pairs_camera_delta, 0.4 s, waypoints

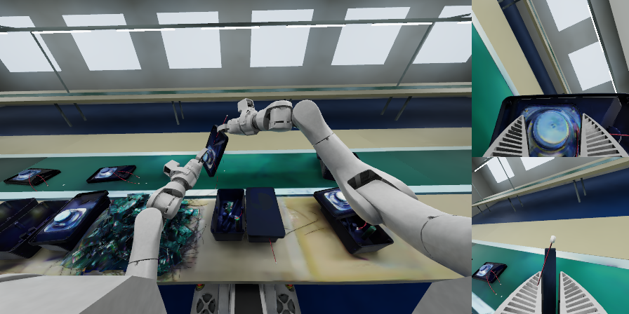R -70 -131 708, -62 -2 79, 79 0 62, 20. L -167 -3 747, 17 -44 88, 37 -80 -47, 72. Base. Camera 654, -2 -83 -56

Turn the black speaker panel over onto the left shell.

R: position x=-4 y=+4 z=-12 rotation rx=+1.7 ry=-0.3 rz=-2.4 grip=-20 | L: position x=-10 y=+21 z=-42 rotation rx=-0.5 ry=-0.3 rz=+0.1 grip=+2 | base forward=+0 left=+0 turn_left=+0.0
